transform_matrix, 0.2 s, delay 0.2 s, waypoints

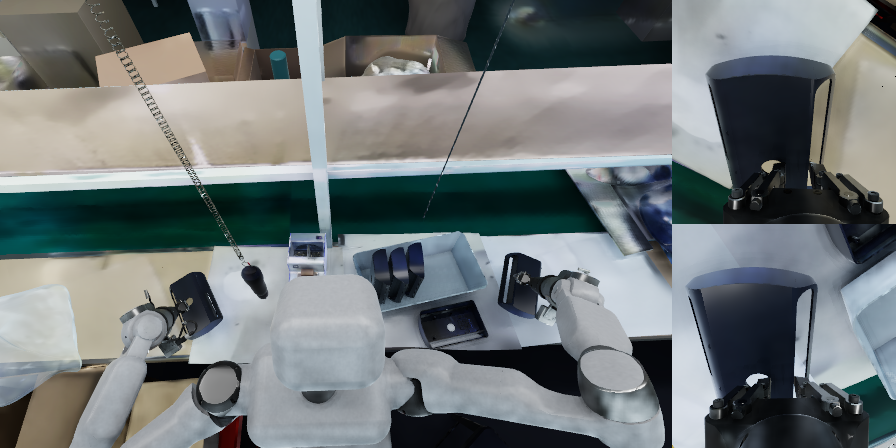R 326 -642 119, 53 -6 -84, 39 90 19, 24. L 279 457 107, 49 14 -86, -49 86 -14, 24. Camera -91 -48 1183, 52 0 -85, -4 -100 -2
right matrix: -0.749 0.392 0.533 0.326 0.430 0.901 -0.059 -0.642 -0.504 0.185 -0.844 0.119; gripper: 0.024
left matrix: -0.723 -0.492 0.486 0.279 -0.493 0.859 0.136 0.457 -0.484 -0.141 -0.863 0.107; gripper: 0.024

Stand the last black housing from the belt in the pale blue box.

right matrix: -0.675 0.481 0.559 0.334 0.565 0.825 -0.028 -0.629 -0.475 0.297 -0.828 0.141; gripper: 0.000
left matrix: -0.722 -0.493 0.485 0.279 -0.493 0.859 0.139 0.457 -0.485 -0.139 -0.863 0.108; gripper: 0.000
